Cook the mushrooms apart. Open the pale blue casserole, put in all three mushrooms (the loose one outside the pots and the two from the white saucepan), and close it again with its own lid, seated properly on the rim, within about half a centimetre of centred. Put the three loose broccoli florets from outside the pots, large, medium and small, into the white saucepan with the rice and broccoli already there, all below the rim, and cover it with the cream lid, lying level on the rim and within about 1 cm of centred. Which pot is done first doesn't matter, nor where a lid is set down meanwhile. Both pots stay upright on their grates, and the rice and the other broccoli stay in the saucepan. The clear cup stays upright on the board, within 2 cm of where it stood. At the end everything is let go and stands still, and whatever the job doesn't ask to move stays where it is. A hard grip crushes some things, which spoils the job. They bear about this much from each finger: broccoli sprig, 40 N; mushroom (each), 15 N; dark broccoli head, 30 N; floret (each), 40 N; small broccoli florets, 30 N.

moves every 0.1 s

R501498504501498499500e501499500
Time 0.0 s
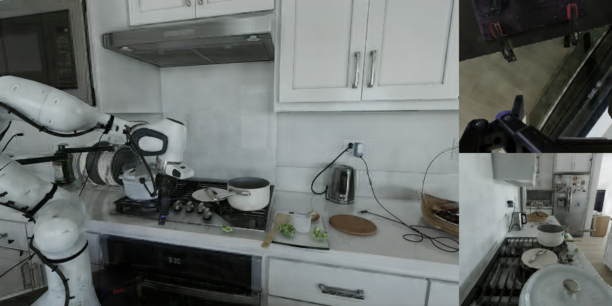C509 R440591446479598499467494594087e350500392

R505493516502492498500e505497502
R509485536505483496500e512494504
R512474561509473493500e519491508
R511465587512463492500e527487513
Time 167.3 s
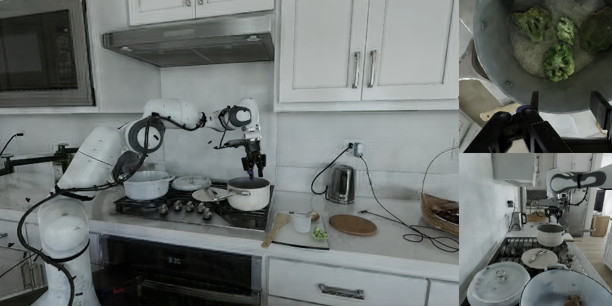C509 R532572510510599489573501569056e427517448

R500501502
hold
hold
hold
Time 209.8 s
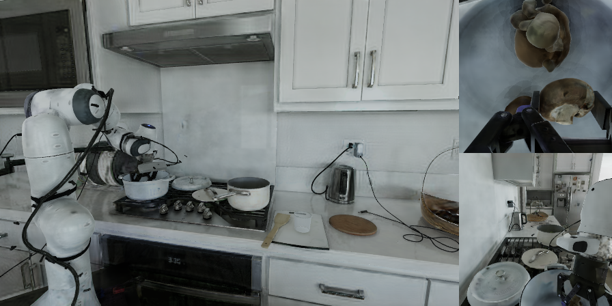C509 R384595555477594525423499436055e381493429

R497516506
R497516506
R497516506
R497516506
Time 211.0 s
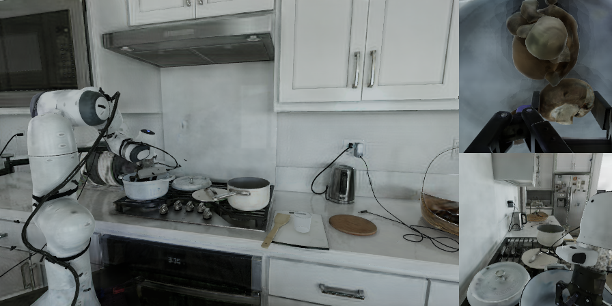C509 R384601557478594527423500436055e383494432

hold
hold
hold
hold
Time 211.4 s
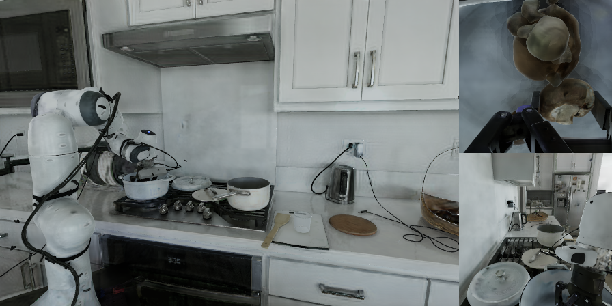C509 R384602557477593528423500436055e383494432

R500499499499500500512
R500499499499500500512
R500499499499500500509
hold
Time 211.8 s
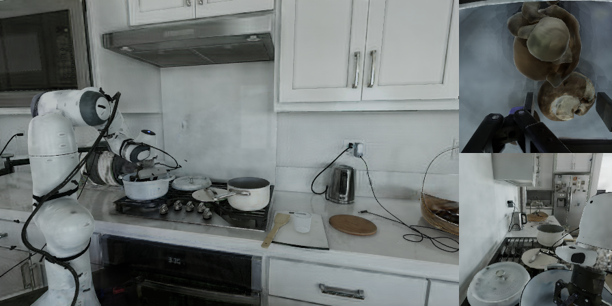C509 R384602557477593528423500436067e383494432

hold
hold
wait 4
R500480500
R500461500
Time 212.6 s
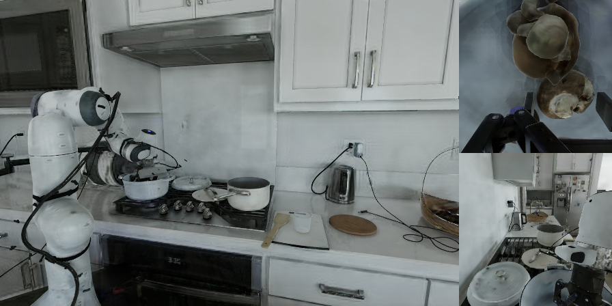C509 R383600557476593527423499436067e383494431

R501445500
R502436498
R502434497
R503435496
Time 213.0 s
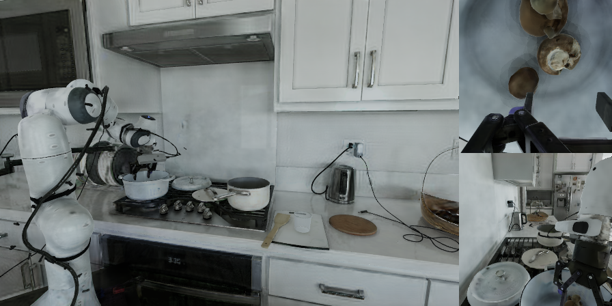C509 R383582558476593527424499435067e379493426

R503456496
R504476497
R505493498
R505502498
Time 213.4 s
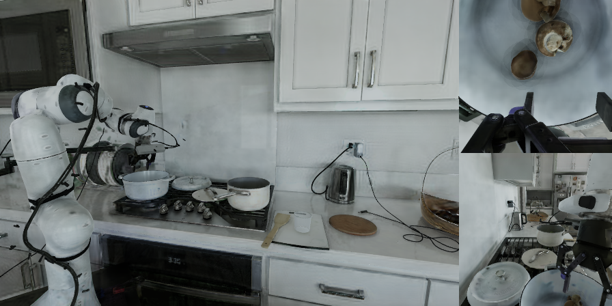C509 R382572557476593528424500435067e377492423

R505503499
R505503499
R503502500
R501502500
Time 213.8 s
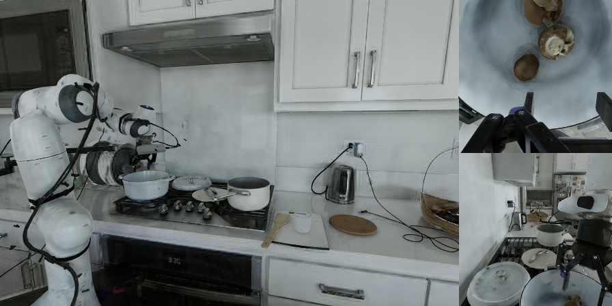C509 R384573557477593527423500436067e377492423

R499502501
R498501501
R498501501
R498500501
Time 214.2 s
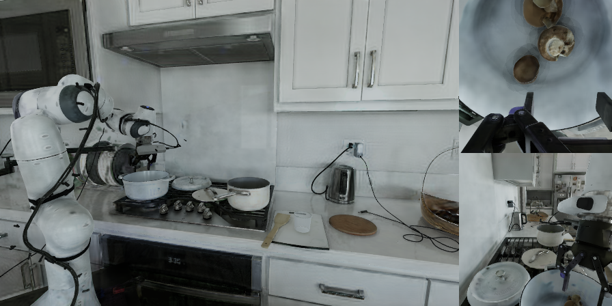C509 R384573557477594527423499436067e377492423

hold
hold
hold
hold
R512498511501505500500
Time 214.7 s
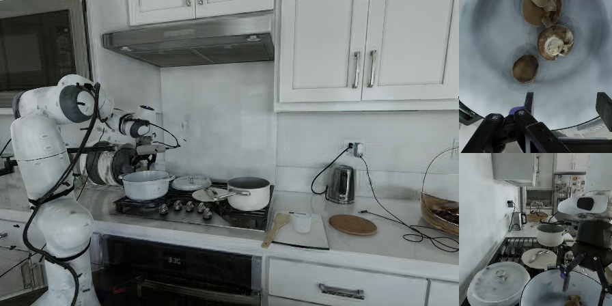C509 R384573557477594527423499436067e377492423

R524497520502510500500
R532496528502513500500
R537496534502515500500
R540496537502516501500
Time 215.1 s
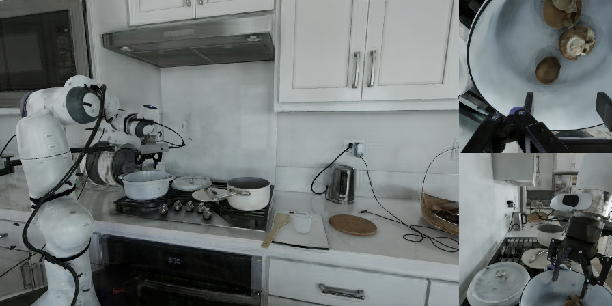C509 R392572562482594530415501447067e381493427

R539496538503515501500
R540495539503516502500
R540494539503516502500
R538494538503516501500
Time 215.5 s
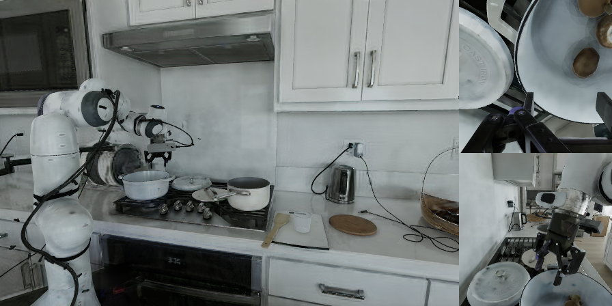C509 R404572572487593534408501462067e387495434

R539493539503516501500
R539493539503516501500
R538493538503515502500
R538493539503515502500
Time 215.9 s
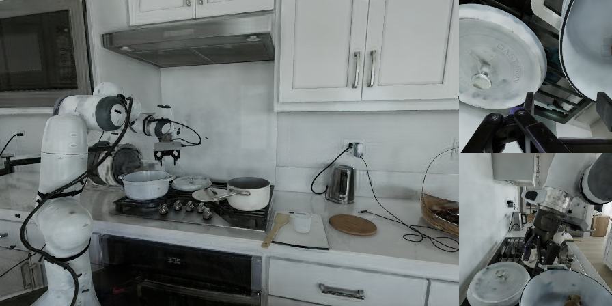C509 R415571580493593536403502477067e393498440

R538493540504516502500
R536493540504515501500
R536493541504515501500
R535493541503515501500
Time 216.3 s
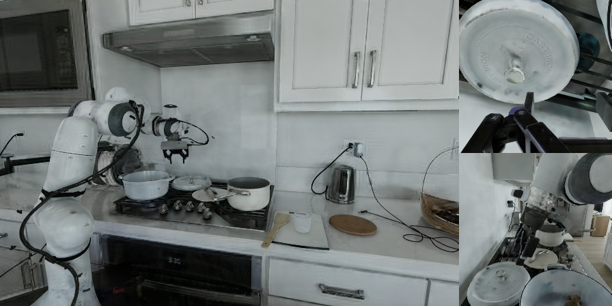C509 R427570589499592539400502494067e399502447

R534493539503515502500
R525494531503511502500
R521494526502509502500
R518494522501508501500
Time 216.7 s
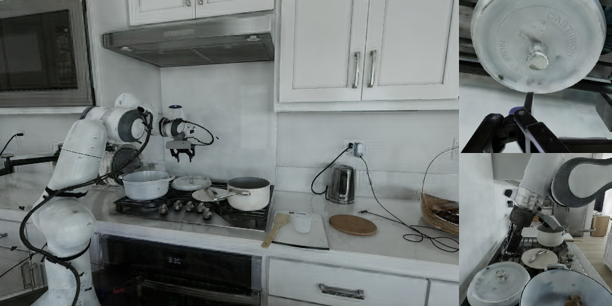C509 R435569597504591541400501506067e403507454

R517493519501507501500
R514493517500506501500
R513494514500505501500
R511495512500504501500
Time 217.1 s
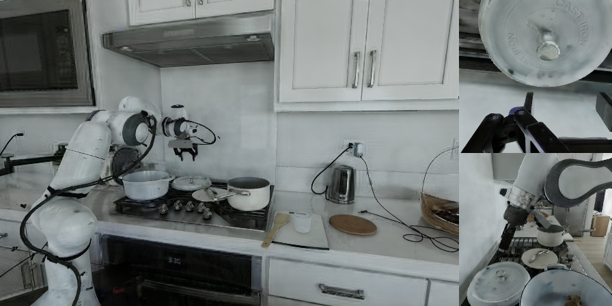C509 R439568601506591541401501512067e404510458

R510495511500504501500
R509495510500503501500
R509495509500503501500
R508495508
